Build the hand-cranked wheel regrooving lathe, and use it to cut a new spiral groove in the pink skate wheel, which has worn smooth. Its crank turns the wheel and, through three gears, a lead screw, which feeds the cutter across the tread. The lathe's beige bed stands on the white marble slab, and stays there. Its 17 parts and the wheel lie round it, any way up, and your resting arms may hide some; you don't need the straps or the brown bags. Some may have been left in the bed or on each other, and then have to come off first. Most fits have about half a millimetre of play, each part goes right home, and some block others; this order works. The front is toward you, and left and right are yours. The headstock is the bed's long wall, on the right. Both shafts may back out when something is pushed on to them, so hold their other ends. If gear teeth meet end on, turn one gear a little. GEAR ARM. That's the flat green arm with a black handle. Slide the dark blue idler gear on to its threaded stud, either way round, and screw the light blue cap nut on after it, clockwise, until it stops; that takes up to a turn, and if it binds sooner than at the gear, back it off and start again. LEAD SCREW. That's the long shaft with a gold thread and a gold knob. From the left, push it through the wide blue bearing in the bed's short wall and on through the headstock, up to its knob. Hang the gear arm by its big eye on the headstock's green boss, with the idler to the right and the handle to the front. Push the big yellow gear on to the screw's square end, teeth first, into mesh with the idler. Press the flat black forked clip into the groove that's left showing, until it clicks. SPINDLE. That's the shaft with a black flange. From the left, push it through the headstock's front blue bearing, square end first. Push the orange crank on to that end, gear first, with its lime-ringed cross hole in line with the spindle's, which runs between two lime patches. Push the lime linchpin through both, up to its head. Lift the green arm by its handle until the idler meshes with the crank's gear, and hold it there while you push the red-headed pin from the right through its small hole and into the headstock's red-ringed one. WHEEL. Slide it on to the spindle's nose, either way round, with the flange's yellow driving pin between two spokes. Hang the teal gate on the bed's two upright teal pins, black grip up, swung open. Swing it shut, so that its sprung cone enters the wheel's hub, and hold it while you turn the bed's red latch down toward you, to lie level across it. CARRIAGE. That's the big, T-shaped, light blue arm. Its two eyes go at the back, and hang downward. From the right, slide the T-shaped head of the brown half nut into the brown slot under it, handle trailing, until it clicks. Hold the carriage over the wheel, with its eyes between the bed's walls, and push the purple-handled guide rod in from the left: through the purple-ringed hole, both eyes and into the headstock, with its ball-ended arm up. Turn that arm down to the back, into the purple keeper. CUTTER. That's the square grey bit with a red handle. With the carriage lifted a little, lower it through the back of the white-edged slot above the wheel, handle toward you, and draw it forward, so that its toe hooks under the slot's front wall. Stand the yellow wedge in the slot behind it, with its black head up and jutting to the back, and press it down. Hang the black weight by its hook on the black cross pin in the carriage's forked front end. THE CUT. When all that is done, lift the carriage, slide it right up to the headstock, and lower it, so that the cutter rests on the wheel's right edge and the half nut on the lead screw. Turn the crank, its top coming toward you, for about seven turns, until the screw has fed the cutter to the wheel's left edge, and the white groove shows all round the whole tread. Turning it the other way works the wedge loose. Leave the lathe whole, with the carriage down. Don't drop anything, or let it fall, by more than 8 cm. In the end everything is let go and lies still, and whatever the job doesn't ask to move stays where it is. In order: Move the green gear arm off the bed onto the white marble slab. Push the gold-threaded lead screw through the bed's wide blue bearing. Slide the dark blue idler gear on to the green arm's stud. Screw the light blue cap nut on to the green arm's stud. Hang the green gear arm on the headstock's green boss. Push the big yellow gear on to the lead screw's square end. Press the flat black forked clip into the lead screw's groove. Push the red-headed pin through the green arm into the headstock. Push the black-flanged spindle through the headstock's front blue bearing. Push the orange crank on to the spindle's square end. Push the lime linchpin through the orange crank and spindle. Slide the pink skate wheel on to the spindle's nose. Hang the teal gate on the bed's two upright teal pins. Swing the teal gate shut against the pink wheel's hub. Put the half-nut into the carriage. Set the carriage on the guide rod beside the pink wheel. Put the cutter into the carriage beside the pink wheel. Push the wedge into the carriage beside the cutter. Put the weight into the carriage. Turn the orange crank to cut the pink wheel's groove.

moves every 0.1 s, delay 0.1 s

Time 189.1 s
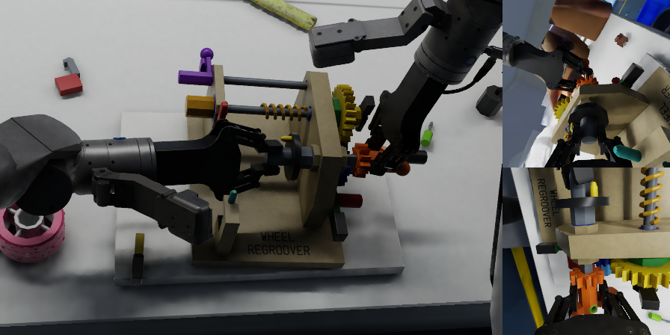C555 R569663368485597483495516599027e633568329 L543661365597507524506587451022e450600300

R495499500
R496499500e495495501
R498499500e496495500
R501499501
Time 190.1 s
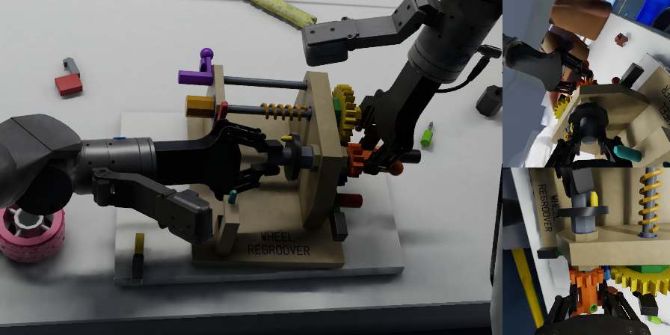C555 R567663368485597483495516599027e631567329 L543661365597507524506587451022e450600300

R496500499
hold
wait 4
R500500500500500500506 L500500500500500500516
R501499500500500500506 L500500500500500500516
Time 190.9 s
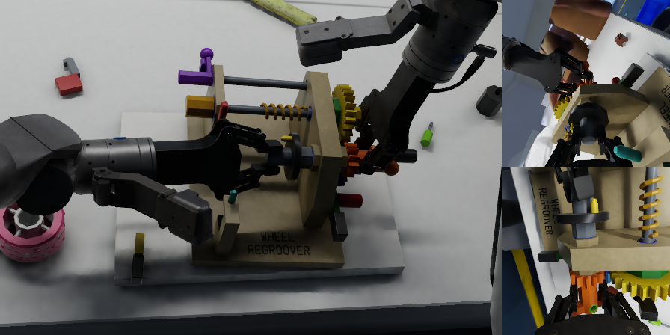C555 R566663368485597483496516599028e630567329 L543662365597507524506587451022e450600300

R501499500500500500505 L500499500500500500514
L501497500
R502492501 L495497498
R503485502 L488496496
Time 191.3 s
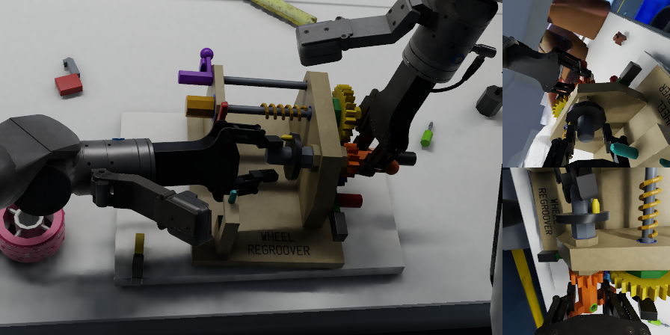C555 R566662367485597483496516599033e630566329 L542662365597507524505587451036e449600300

R504481504 L481498496
R505482505 L480499496
R508477506501494499500e496480495 L479501496504501508500
R511472508502488498500e493475494 L478503496508503516500
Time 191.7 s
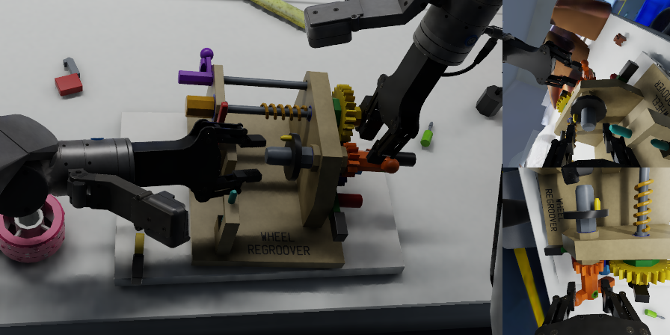C555 R567656368485597482493517598033e631563328 L536661363597509523504588452036e446598297

R521472518505482497496 L467502494513504526505
R528476526506477497500 L458503489517505533505e471466466
R538493534506474498500 L448502486518506536500e468470455
R543507539507472498500 L446501485518506535500
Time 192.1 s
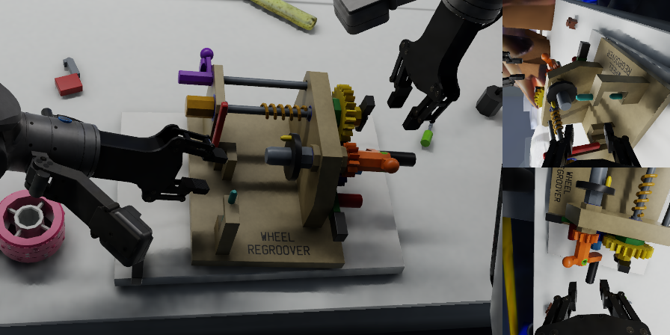C555 R575646375492599485464512593030e628557327 L522665359588543521464588470040e437587287

R546526538505473498500 L444502484518506534500
R544536536504474498500 L443505482518506535500
R541548532504477498500 L446506482518506535500
R537552529505477498500 L450507482517507534500e488507451
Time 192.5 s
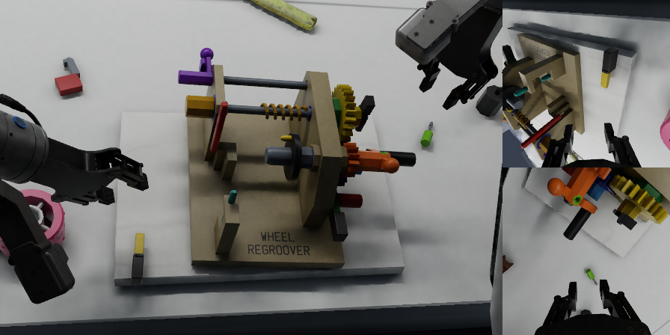C555 R591656390499600492430505571029e627564329 L498669352558576530421562497040e428580269

R530554522504479498500 L459510485517507534500e492512463
R524553517504480498500 L467514488516506534500
R516544511503485498500e498534503 L482516490512506527500
R511535506502490498500e501529501 L492517492508505521500
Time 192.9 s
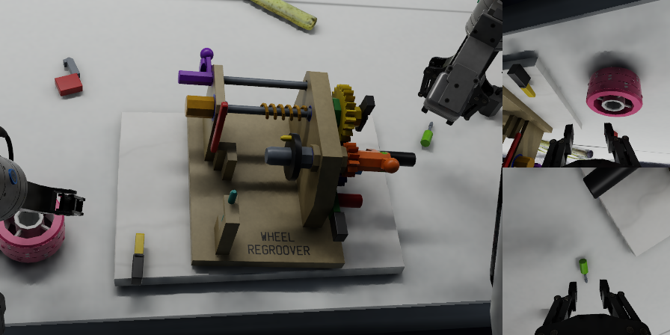C555 R601676399503600499411503546029e625576332 L480673348520586547402514515040e425582257

R502519503501495501500 L497512494503502511500
R503507500 L502506494
R502500502 L499502498
R503499501 L499501499
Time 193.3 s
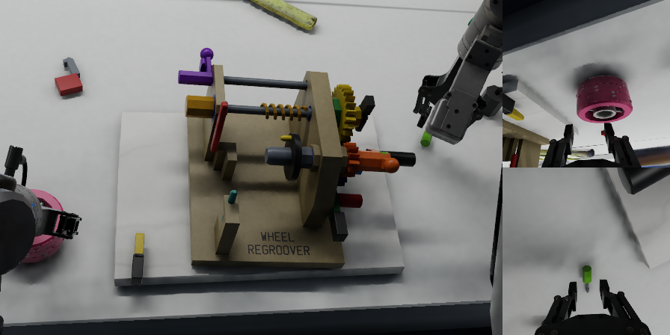C555 R602682400502600500408502540029e625583333 L479676347509586551402500518040e426583258

R503500501 L499502499
R503500501 L499501499
R502499501
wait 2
R502509501501501499500 L500506502
R501518501501501498500 L501510504
R500521498 L502512505
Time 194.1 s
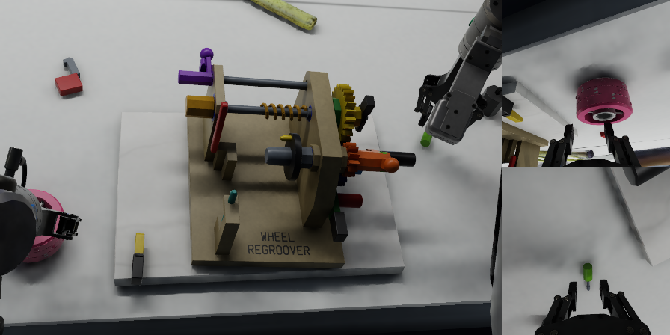C555 R603684401503600502409502541029e624584333 L479678347509586551402500518040e426583259

R500519498 L502512505499499500500
R501511499499500500470 L501508501
R500505499499500500470e500509499 L500503497498500500500e499506498
R499501500500500500482 L499502497492500501500e501504505
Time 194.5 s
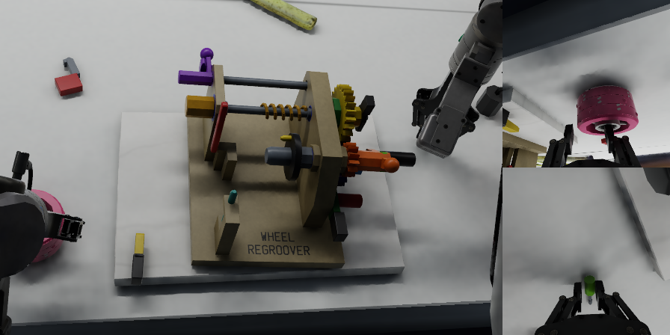C555 R604690401505600501409504540015e622588333 L480681348509587549401500517040e427583264

R498501499500500501488 L500502499488500502500
R499501498500500500488 L501500503484500503500
R499501499500500500488 L500500504481500504500
L500498508487501503500
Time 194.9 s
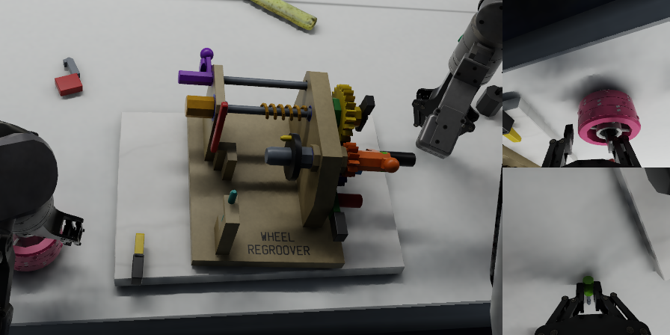C555 R604690401505600502409504541012e623589333 L480683346506595529401501516040e429583270

L499499509493501502500
L499499505497500501500
L500498504
L500498503
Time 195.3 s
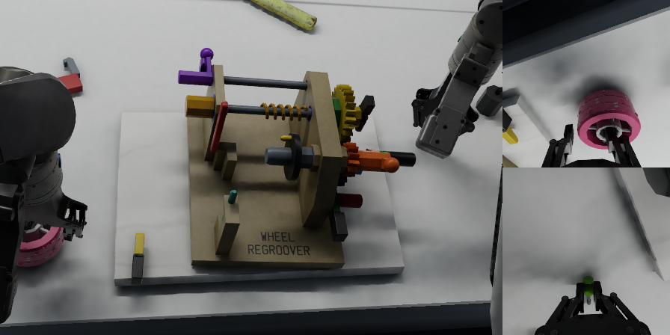C555 R603690401505600502409503541012e623589333 L480684347504598519401501517040e432581279

L500498503
L500498502501500500487
L500499501501500500487
L500499501500500500490
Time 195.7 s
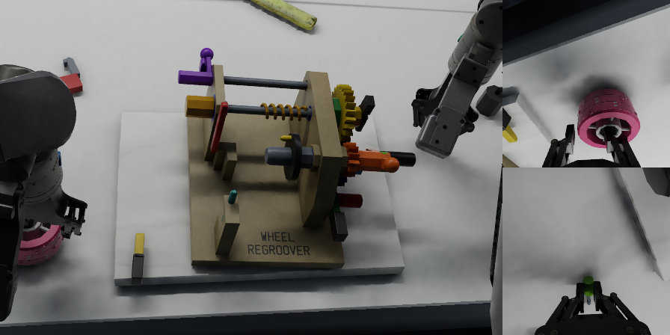C555 R603690401505600502409503541012e623589333 L479683348504598520401500517034e432581279

hold
hold
hold
L500500500500500500506
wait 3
R499489490 L509486505499497489500
R498479480 L517473509499494477500
